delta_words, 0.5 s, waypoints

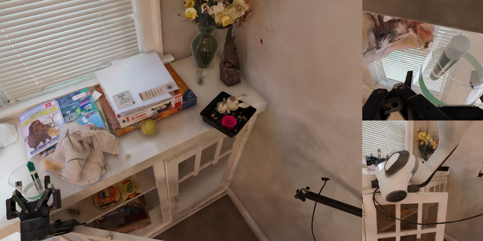R -446 667 298, -20 -41 89, -98 3 -21, 78. Camera 1153, 1 78 62, 100 -1 0

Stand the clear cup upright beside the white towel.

R left 1 down 4 near 1 tipaway 3 ccw 4 close 1
